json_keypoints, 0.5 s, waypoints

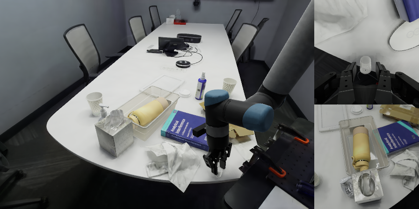R 290 134 40, -31 2 -95, -9 -100 1, 38. Camera 143 571 602, 63 -53 -57, -63 -78 2
{"arm": {"points": [326.6, 131.4, 154.2, 292.5, 162.8, 39.7, 287.4, 105.1, 40.1]}}

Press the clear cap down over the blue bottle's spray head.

{"arm": {"points": [324.7, 131.6, 150.0, 288.7, 144.2, 35.8, 287.0, 124.3, 35.9]}}
